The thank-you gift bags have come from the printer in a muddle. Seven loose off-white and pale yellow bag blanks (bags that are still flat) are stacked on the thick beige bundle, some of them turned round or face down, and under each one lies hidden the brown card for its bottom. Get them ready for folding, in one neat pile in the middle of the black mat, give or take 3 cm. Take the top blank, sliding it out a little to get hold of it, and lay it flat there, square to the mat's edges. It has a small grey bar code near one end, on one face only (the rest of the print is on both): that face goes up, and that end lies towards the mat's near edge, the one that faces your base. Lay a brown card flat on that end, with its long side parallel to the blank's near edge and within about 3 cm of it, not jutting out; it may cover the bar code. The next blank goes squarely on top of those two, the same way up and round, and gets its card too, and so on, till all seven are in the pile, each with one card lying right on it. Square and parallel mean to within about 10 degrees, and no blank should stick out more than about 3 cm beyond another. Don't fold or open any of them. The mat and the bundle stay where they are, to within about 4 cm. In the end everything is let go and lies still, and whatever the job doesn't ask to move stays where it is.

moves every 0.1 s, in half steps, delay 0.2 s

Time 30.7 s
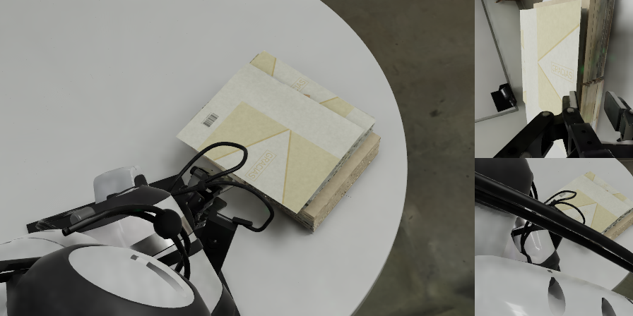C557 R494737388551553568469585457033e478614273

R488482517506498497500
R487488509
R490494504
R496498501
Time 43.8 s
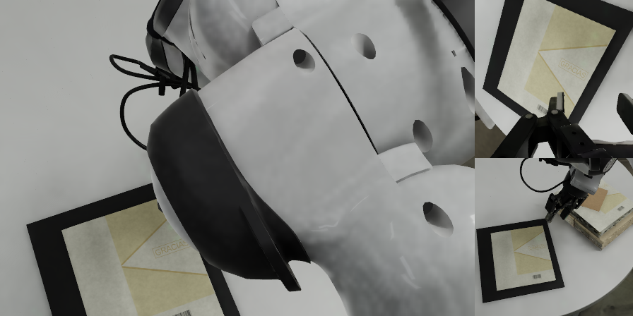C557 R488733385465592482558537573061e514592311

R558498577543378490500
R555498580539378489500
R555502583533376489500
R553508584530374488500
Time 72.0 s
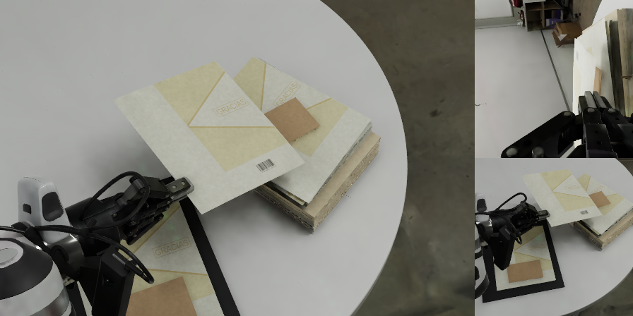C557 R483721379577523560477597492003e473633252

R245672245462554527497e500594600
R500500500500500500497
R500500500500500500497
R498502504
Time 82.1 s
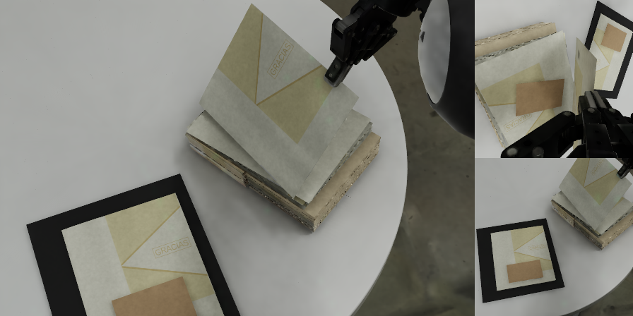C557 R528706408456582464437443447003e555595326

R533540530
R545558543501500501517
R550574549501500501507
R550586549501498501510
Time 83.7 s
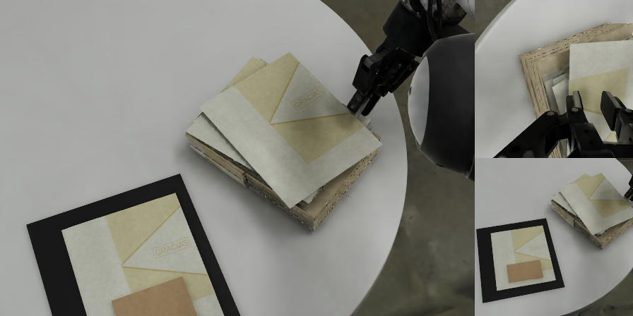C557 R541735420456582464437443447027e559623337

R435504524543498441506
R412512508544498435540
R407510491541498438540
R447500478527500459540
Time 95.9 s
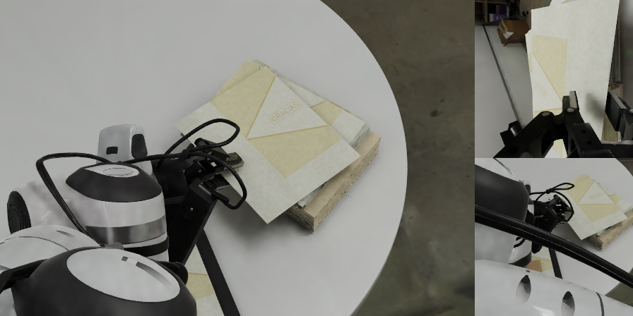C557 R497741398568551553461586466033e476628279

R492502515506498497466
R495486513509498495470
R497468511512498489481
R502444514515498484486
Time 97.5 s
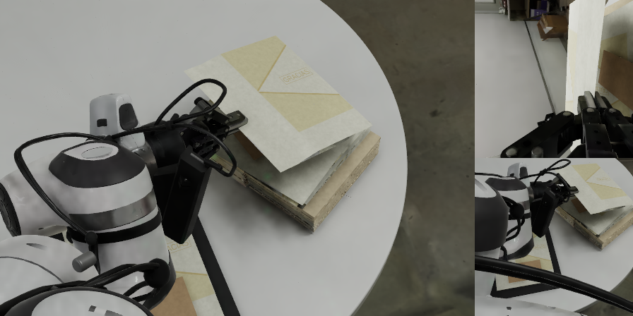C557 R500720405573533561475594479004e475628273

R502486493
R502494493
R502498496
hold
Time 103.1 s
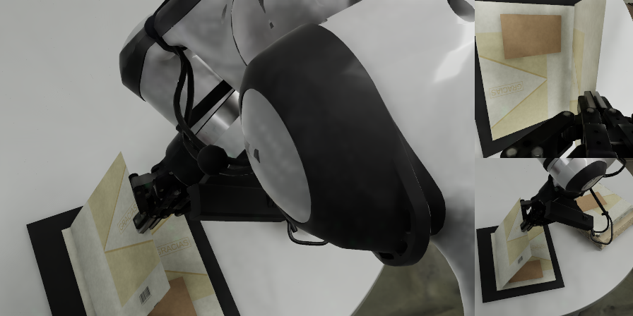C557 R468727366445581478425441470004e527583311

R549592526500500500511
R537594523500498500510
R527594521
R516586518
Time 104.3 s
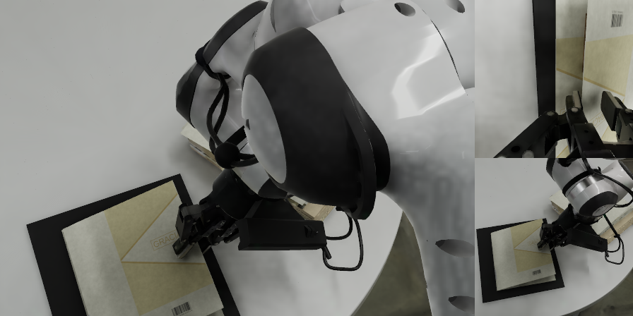C557 R481754371445580478425441470027e527601325

R524402505505496487500
R525398507516482477518
R529406511527468464518
R545426537541442454525
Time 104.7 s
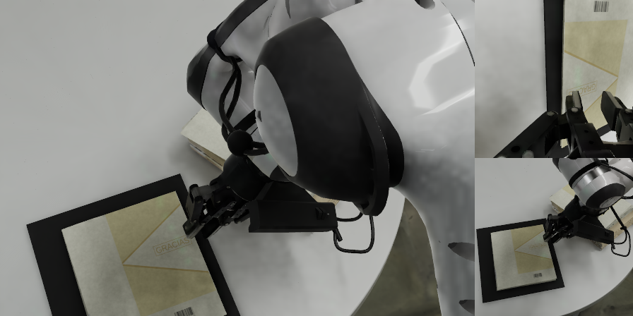C557 R484747377446582482424443468029e528597323

R556444557550420448516
R566460578550402451515
R571474592546390455508
R575486602537380466511
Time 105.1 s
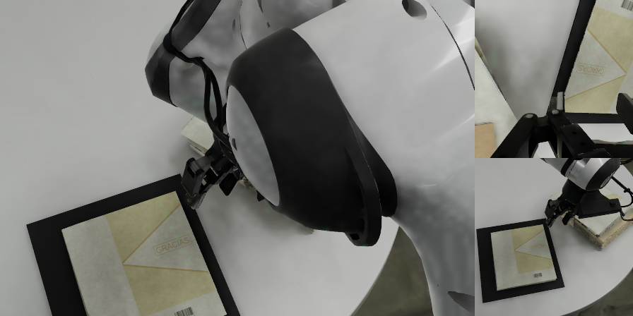C557 R489737385469594488430469436057e525589315

R578496608529372473506
R580506614521362478508
R582512615515352481500e540552558
R572516602509366483506e546552558
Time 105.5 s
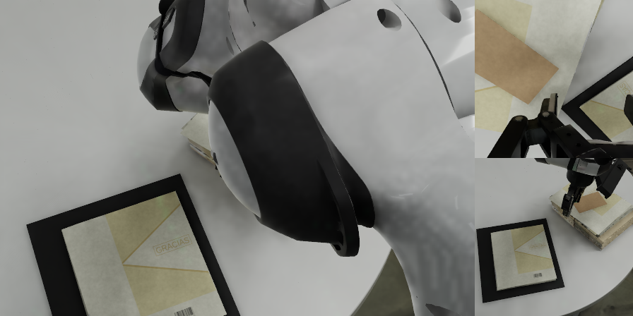C557 R498733399489599497478495403070e523590315

R560516589505382487500
R536526559500420492505
R516534535499452493500
R501544516499474496500
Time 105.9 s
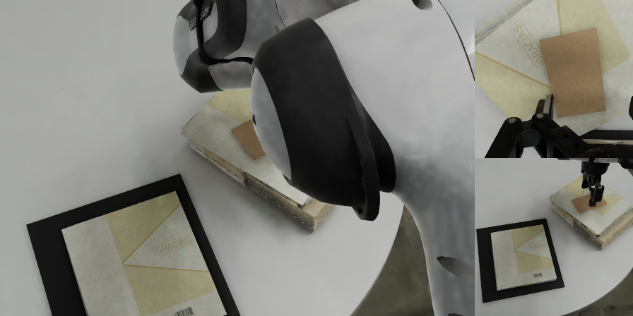C557 R509734413498600500542501409077e529596322

R495552507499484496500
R495544507499490496500
R501536510500492497500
R504520513502494496500
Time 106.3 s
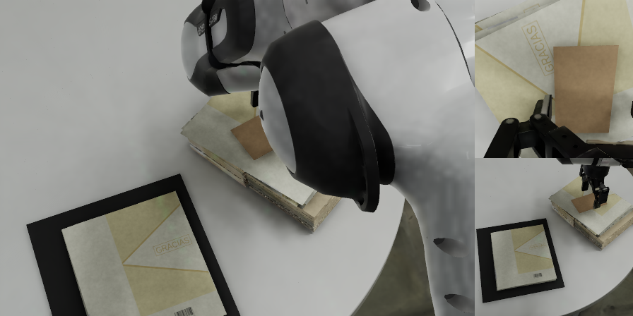C557 R510740414499600499554500416080e530601325

R505510514502494496500
R504502513502496496500
R504500513502496496500
R504500510
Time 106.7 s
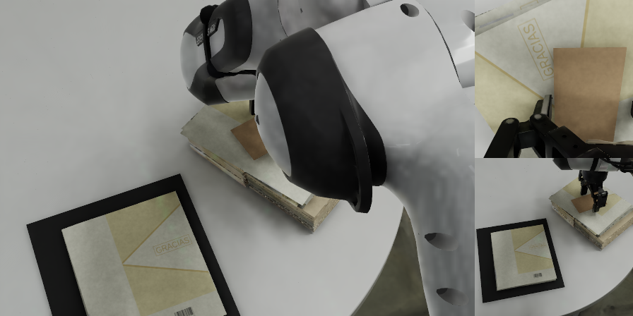C557 R510744414499600499554500416080e529603327

R505500509
R504502507
R504502504
hold
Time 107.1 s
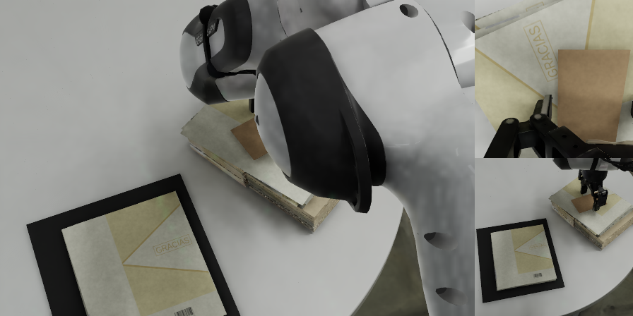C557 R510743415500600500556500417080e529604327

hold
hold
hold
hold
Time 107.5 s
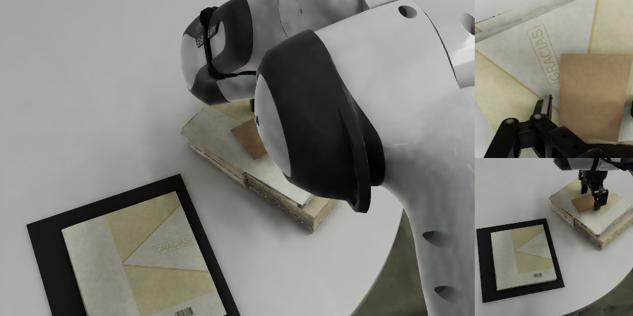C557 R511744416500600500556500417080e529604327

hold
hold
hold
R499500499
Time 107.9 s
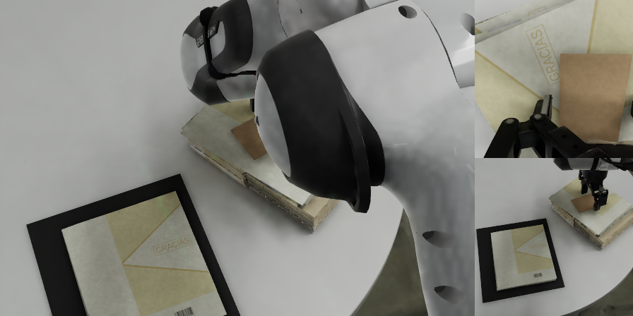C557 R511744416501600500556500417080e529605327

R499502499
R499504499
hold
R500504500
R500504500
R500504500500498500468
R500502500500498500468
R499500501501500501472
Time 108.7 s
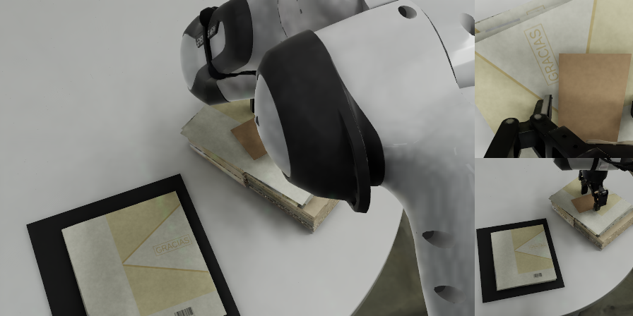C557 R511744416501600499556499417078e529605327

R502504496500500500482
R502496493499500501486
R502486493499500501486
R499462490499500501486
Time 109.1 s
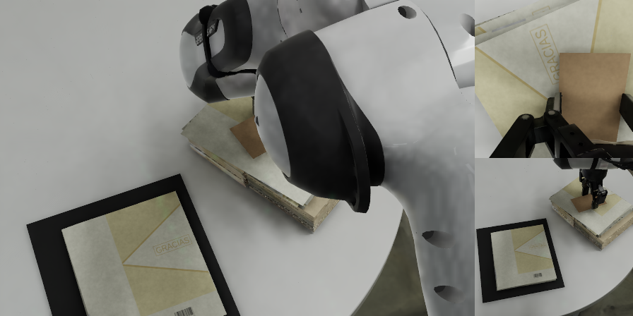C557 R510743417501600500556500417061e529604327

R496440484
R470434441500504500490
R443434397500508500490
R410444341499512499490
R390454305500516500490
R389466295503518500490
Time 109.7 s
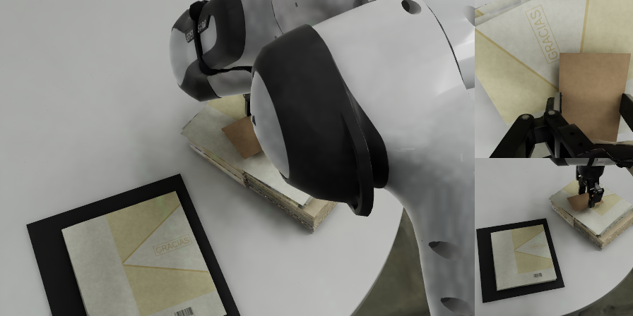C557 R505739411500600498554498416061e528599323

R400476298503518500490
R411500307504518502490
R417522316503520503490
R430542342503518503490e462486456
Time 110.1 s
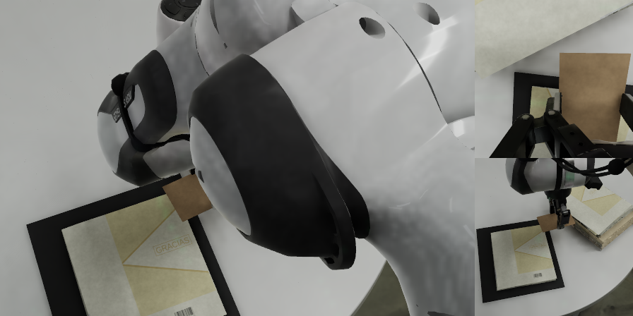C557 R486738383502600497548497413061e519590312

R442554366503518503490e460506472
R461562411504514504490
R477570445506510503490
R490568474504508502490
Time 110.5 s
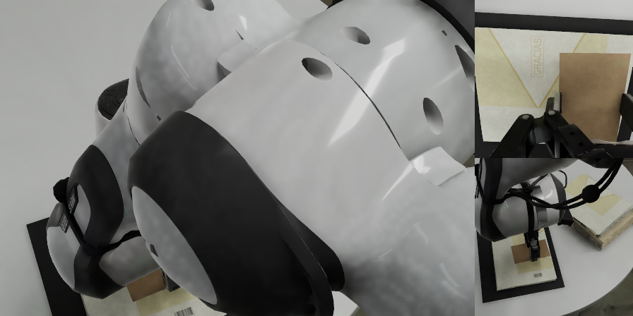C557 R473745358502600496542496409061e511589306

R496562490504508502490
R494544503504506504490
R490530510504506504490
R488514511504504504490
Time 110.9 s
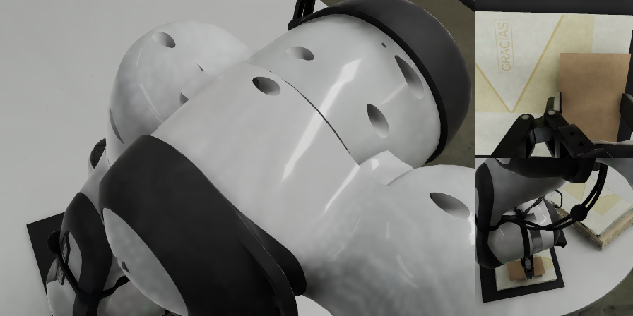C557 R472756352503600496540496409061e507594307

R488502511504504504490
R488496511504504504490
R490494510504504504490
R491494508504504504490
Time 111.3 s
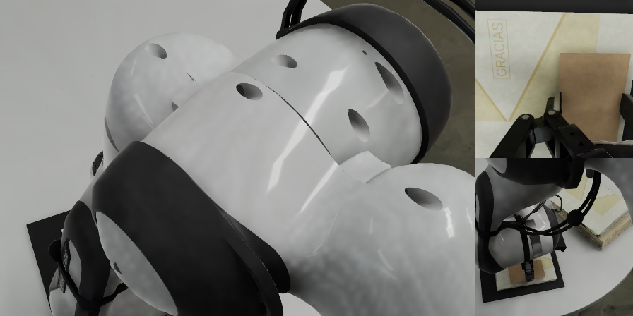C557 R472760352503600497540496408061e506598308

R493494507504504504490
R494496505
R496496501
R499498499
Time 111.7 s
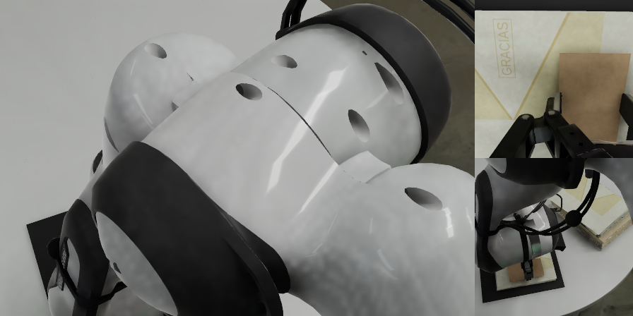C557 R471759353502600498539497408061e505598308

hold
hold
R503500497
R504500499
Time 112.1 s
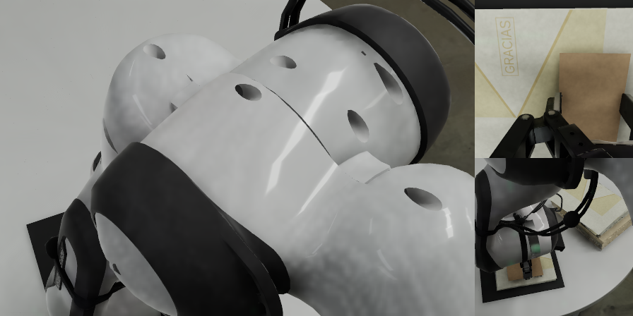C557 R470759353501600499538498407061e505598308

R504500499
R504500499
R504498499
hold
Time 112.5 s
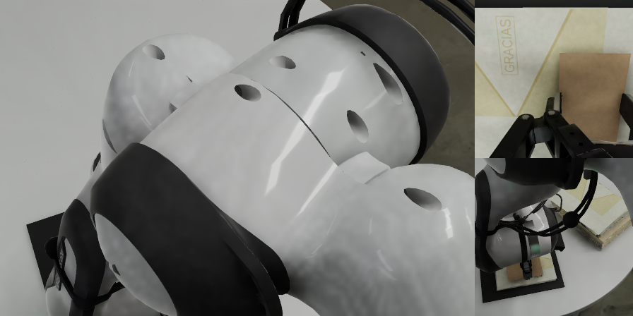C557 R470759353501600499538498408061e505598308

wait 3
R501496501500500500514
R501496501500500500514
R501476501500500500514
R501454501500500500506
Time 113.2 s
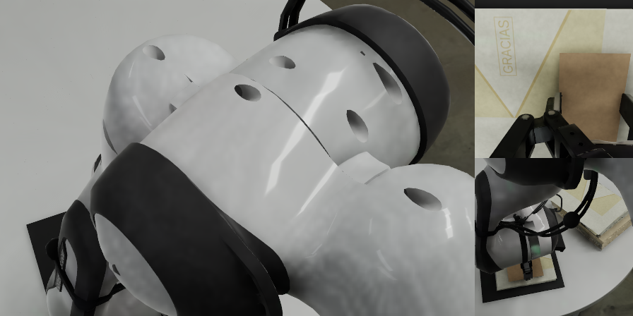C557 R471759353501600499539498408066e505597308

R515422519500508500500
R528396536497514500500
R555378572494526500500
R575370599494536500500
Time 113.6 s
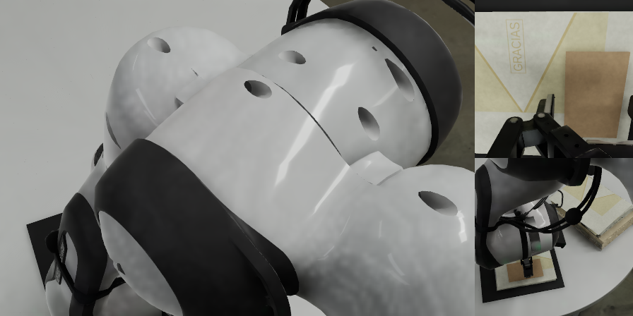C557 R471754355500600500537500407076e507594307

R590394618493544501500
R594424628493546501500
R592456638491546502500
R586480646491546502500
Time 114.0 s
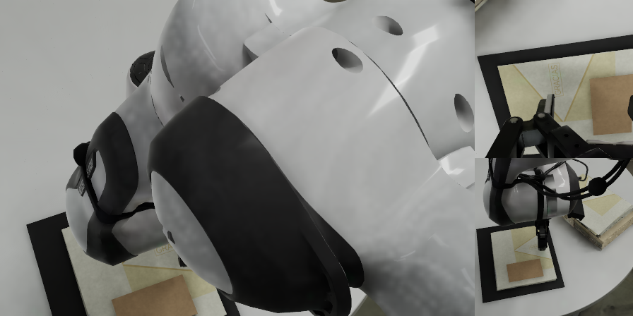C557 R482737371499600500522500402076e516585306

R583496652490550501500
R582506659492554500500
R577520654490562498500
R573528650487568498505e524596584
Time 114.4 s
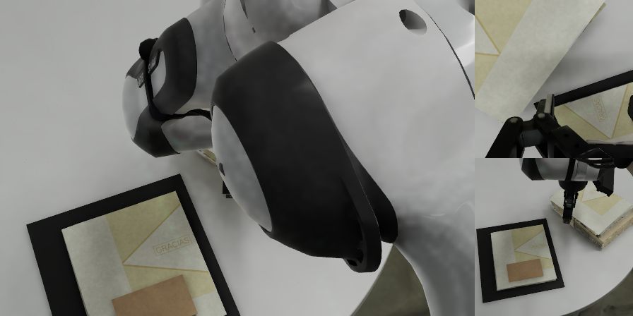C557 R498730392497600498499498400076e524586311

R569540643486572499510e523610587
R570548640486572499508
R559556620487558498506
R547562601490546498500
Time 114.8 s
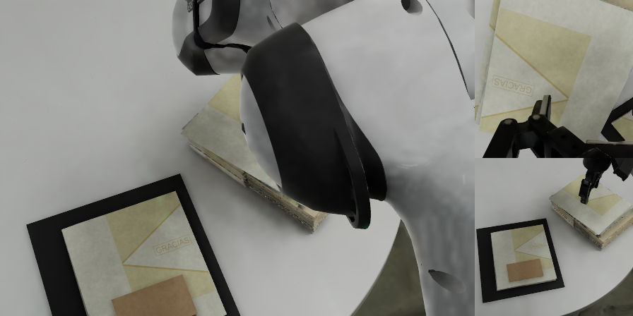C557 R510731412496600496466494406084e527595321

R525566572492528497500
R512568549493518498500
R503560530494510497500
R499550520496508498500
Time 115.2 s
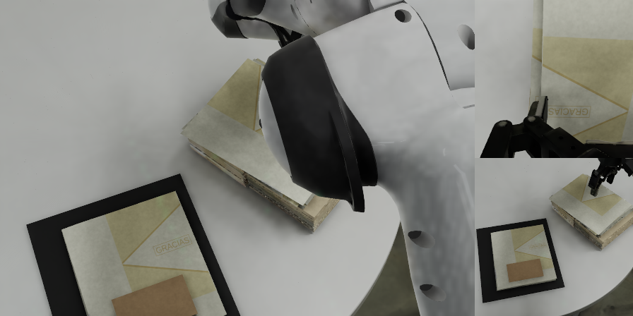C557 R518737425494600494448491415088e530607329

R499534514496506498500
R501520513497506500500
R501512513497506500500
R502508511497506500500
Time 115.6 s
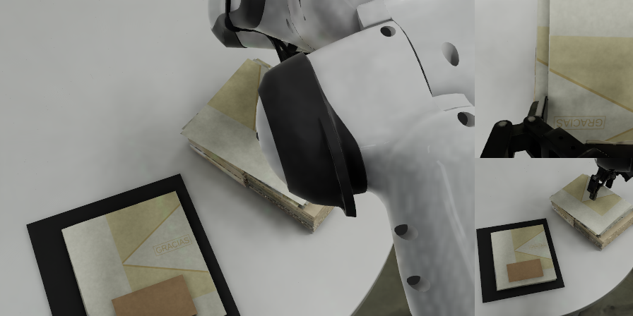C557 R518744426495600493447491416088e530613331

R504508510497506500500
R505510509496506498500
R504510507494504500500
R504508504
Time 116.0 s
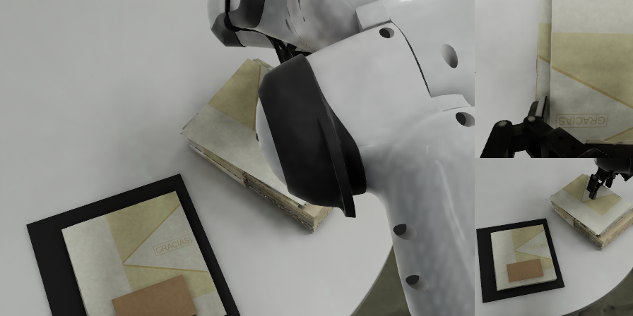C557 R518744427495600493446491416088e530614331

R503506503
R501502501
hold
R499496499
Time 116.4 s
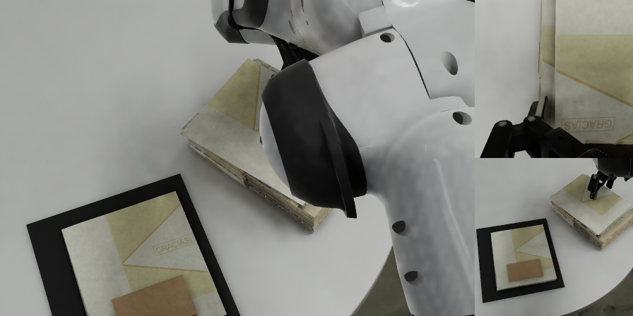C557 R519745428494599491444490418088e531617332

R499496499
R500498497
R503498497
R503498497
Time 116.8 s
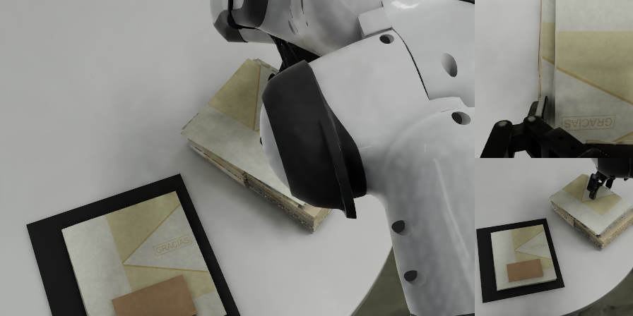C557 R518745428494599491444489418088e531617332

R503498497
R500498497
hold
hold
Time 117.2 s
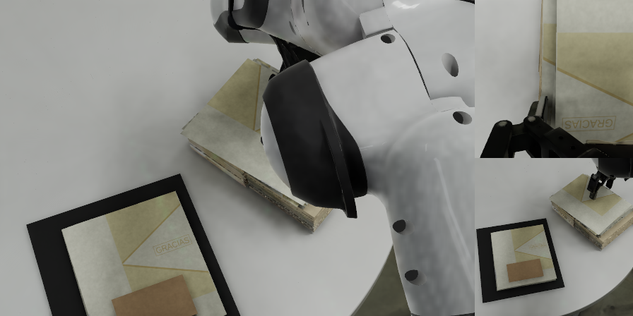C557 R518745428494599491445489417088e531617332

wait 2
R501496499
R499496496
R499494493
R496494490
R493494487
R494496484
R494496481
R495496480
R494496479
R492496480
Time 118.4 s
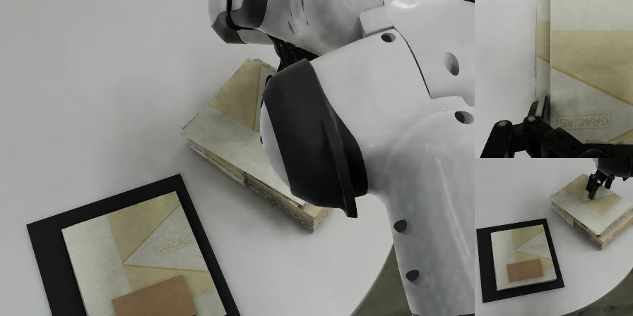C557 R517745427494599490445489417088e531617332

R492496480
R491496481
R491496481
R491496481
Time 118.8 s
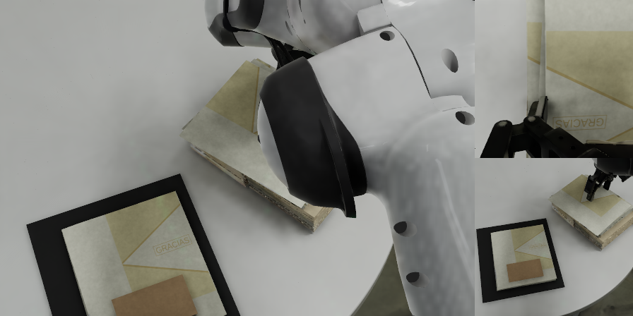C557 R516745425494599489445488417088e530615332

R492496480
R492496480
R491494478
R491494478
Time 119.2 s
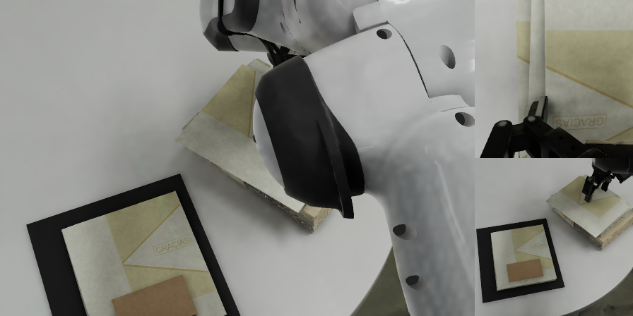C557 R515745423494599489445488417088e529614331

R491494478
R492494480
R492494480
R494490481
